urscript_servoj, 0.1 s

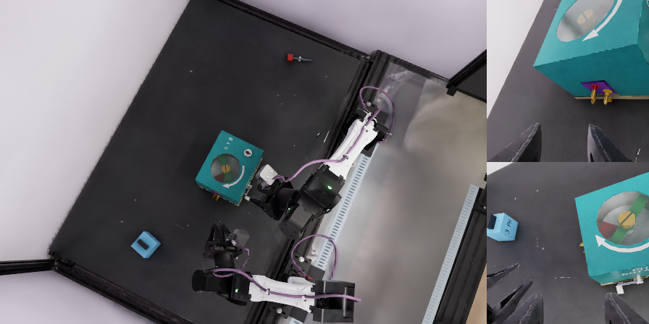R joints 78 122 136 -81 45 85, 217 119 284, 75 12 -65, -14 -93 -34, 35. L joints 20 68 34 -20 63 92, 283 244 159, 55 -75 -37, -75 -25 -62, 27. Camera 192 275 1369, 9 -20 -98, -90 -43 0
servoj([1.3544, 2.1327, 2.3819, -1.4057, 0.7777, 1.4751]) # right
rq_move(153) # right
servoj([0.3441, 1.1799, 0.5978, -0.3525, 1.0923, 1.6087]) # left
rq_move(176) # left

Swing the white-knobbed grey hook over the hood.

servoj([1.3678, 2.1699, 2.3964, -1.4818, 0.7856, 1.5099]) # right
rq_move(156) # right
rq_move(178) # left
